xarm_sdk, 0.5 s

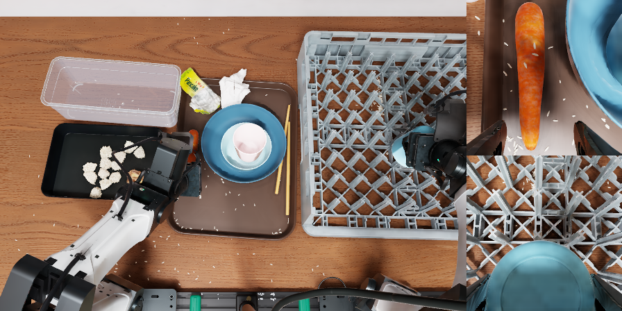R 315 -360 167, 58 -4 -81, -3 -100 3, 63. L 290 132 66, 52 -19 -83, -11 -98 15, 45. Camera 16 29 913, 34 0 -94, 0 -100 0
right.set_servo_cartesian([314.8, -359.5, 167.5, 177.9, -35.6, -0.3])
right.set_gripper_position(552)
left.set_servo_cartesian([290.4, 131.7, 65.7, 169.8, -32.5, -1.2])
left.set_gripper_position(392)

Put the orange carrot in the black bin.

right.set_servo_cartesian([309.4, -356.7, 108.6, 179.8, -34.1, -2.0])
right.set_gripper_position(199)
left.set_servo_cartesian([308.7, 129.8, 28.2, 170.5, -31.8, -1.4])
left.set_gripper_position(395)
